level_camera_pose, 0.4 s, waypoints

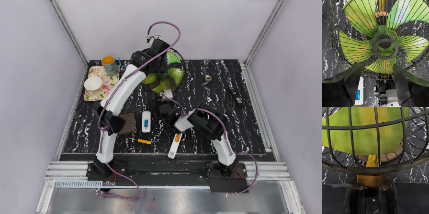R 5 876 579, -7 10 99, 100 -2 8, 22. L -32 654 612, 3 64 77, 100 -6 1, 56. Camera 951, -2 86 51, 100 2 0
R501719395493510599600498508022 L492664403503564577600494501056

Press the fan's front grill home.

R501719395493510599600498508000 L496671406499566575600496505055
